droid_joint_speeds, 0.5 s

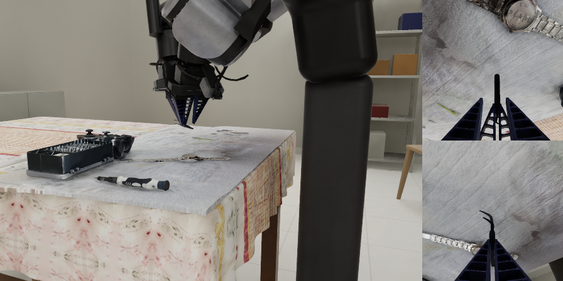R joints -67 -18 57 -78 -69 88 17, 310 43 78, -13 12 -98, -64 -77 -1, 7. L joints -30 34 -43 -128 33 95 -118, 287 58 83, 20 -18 -96, 64 77 -1, 31. Camera -90 860 196, 36 -92 -18, -93 -37 0

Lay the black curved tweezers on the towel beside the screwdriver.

[0.00, 0.00, 0.00, 0.00, 0.00, 0.00, 0.00, 1.00, -0.04, 0.03, -0.07, 0.05, 0.00, -0.07, -0.03, 1.00]
